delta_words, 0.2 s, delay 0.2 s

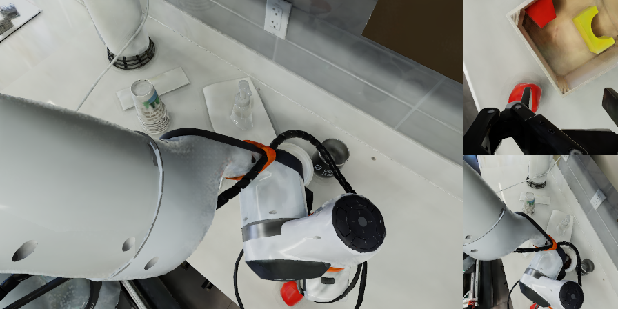R 149 697 93, -1 100 2, 75 0 66, 73. Camera 820, 0 90 44, 100 0 0

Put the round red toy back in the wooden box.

R right 3 down 9 near 61 tipnear 1 cw 14 open 1
